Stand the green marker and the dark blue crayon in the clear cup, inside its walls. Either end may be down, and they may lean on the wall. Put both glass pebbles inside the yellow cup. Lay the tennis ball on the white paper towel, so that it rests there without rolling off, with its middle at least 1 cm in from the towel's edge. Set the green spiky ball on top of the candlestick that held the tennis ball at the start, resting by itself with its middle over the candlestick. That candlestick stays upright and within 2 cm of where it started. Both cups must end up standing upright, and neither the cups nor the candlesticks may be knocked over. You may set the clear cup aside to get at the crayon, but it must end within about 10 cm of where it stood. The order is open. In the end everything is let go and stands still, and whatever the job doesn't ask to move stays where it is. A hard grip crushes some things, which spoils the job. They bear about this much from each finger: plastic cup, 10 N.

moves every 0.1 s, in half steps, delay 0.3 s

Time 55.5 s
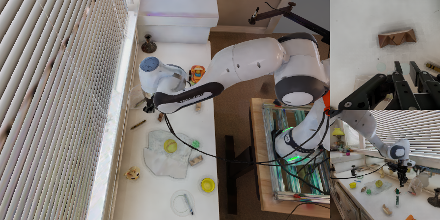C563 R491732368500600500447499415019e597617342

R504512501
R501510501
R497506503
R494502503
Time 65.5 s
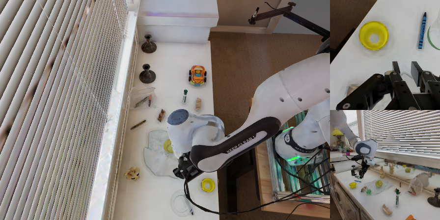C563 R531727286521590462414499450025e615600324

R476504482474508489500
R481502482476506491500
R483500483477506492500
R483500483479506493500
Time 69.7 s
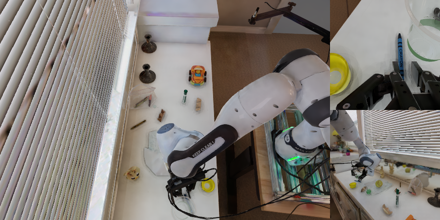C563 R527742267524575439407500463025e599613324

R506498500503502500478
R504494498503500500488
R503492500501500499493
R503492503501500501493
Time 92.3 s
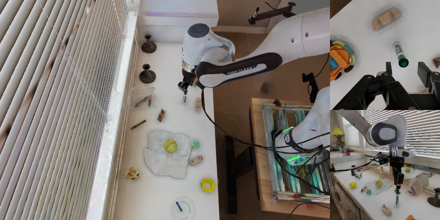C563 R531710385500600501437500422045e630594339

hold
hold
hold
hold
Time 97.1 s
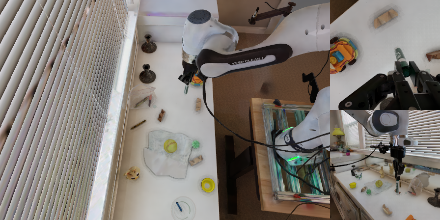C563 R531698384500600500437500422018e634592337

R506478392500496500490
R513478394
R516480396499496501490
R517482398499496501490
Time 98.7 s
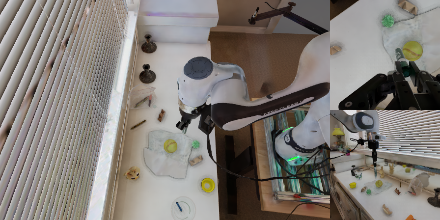C563 R526690325500600500444500417018e641590328

R503480401
R501480401499496501490
R498482401497496500490
R496486402
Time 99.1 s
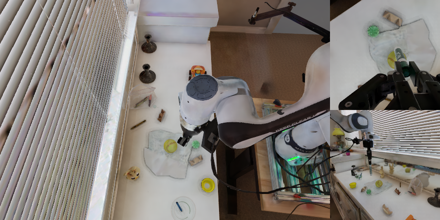C563 R527688311500600501445501416018e642590326

R493488400499496499490
R492492398
R491492397497496497490
R491496397
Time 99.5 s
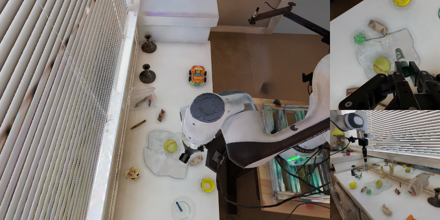C563 R527685298499600501447500415018e641590324

R489500398499496499490
R488504397
R489508398500496497490
R489512398
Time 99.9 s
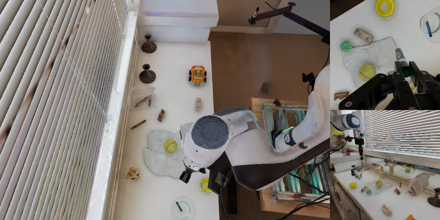C563 R526684283499600500448500414018e638591321

R489514407500496497490
R488512428
R490514441
R489512451499496499490
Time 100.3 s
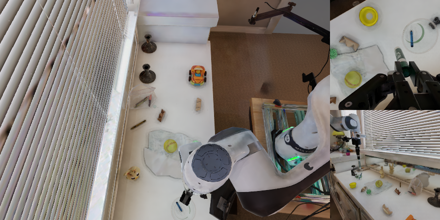C563 R525685269499600500450500413018e633592319

R492510456
R495510459
R495508465
R495508468
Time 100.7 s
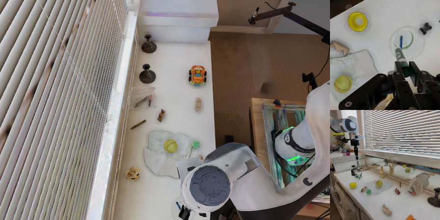C563 R524687261500600500451500413018e629594316

R495506470
R497506472
R497506472
R498506476
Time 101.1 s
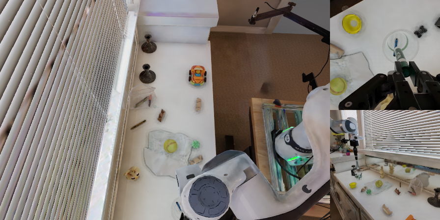C563 R524688257500600500452500412018e627595315

R498504482
R498502487
R498502490
R500502492
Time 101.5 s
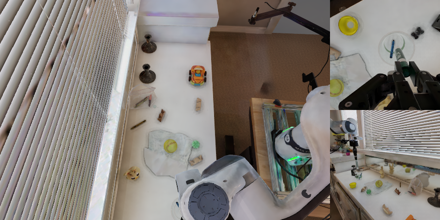C563 R524688254500600500452500412018e625596314

R501502493
R501502496
hold
hold
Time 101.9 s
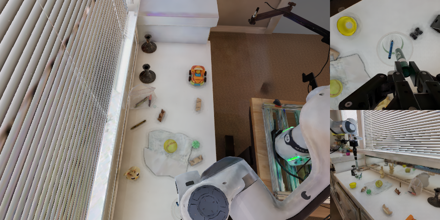C563 R524688253500600500452500412018e625596314

hold
hold
hold
hold
hold
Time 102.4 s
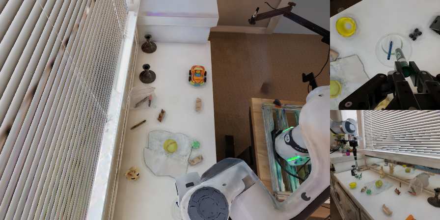C563 R524689253500600500452500412018e625596314

hold
R502528510
R500556520
R502576527
R501594523
R502600516
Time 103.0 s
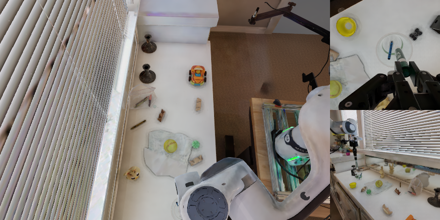C563 R524690254501600500452500412018e624597314

R502594507
R502576504
R502562504
R503550506
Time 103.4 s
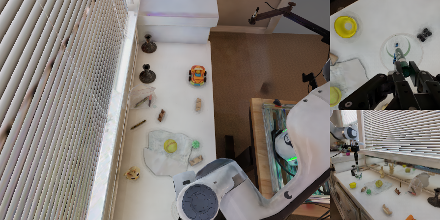C563 R524704256502600500451501413018e621598314

R503542506
R504538507
R503532508
R503530508
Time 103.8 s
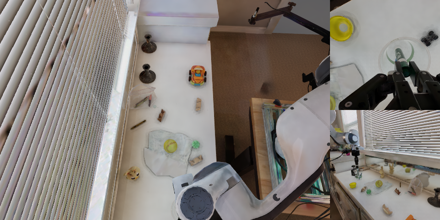C563 R524712256502600500452501412018e618600313

R502526507
R502526507
R502526507
R502522507
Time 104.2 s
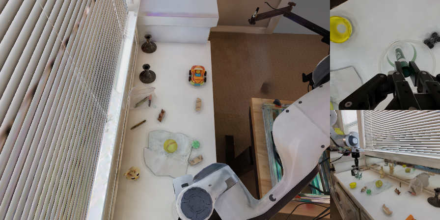C563 R524716256502600500452501412018e617600313

R502516507
R502510507
R500506506
R500506506
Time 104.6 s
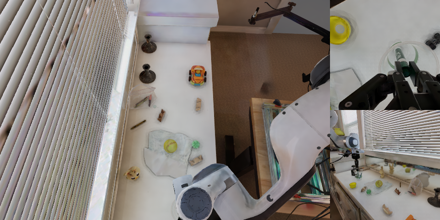C563 R525718256502600500452501412018e616601313

R503504506502500504514
R504500504500500503514
R506496503501500501514
R504494501501500501506
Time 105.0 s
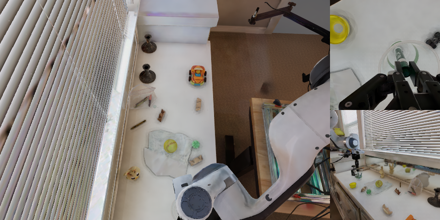C563 R524719257501600500452500412018e616601313

R504492501
R504494501
R503498503
hold
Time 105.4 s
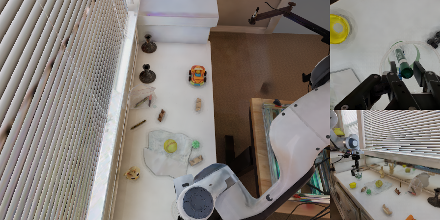C563 R524719257500600500452500412032e616601313

hold
hold
hold
hold
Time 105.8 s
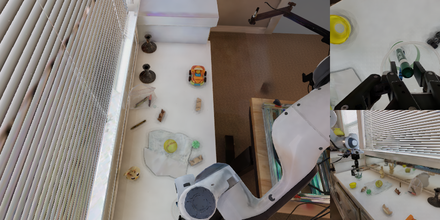C563 R525719257500600500452500412032e617600313

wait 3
R499470499
R499442499
R506438528499494499500
R515444556499490499500
R520460569498488496500
R530484584498486496500
R537500588497484494500
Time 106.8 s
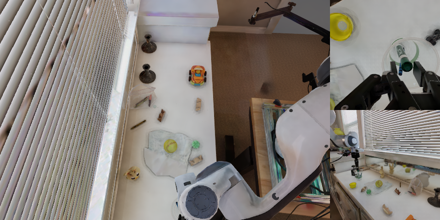C563 R524713259498600501453500412032e620598314

R542508590494484494500
R539514590493484496532
R536518590493482499532
R536520587493482499528
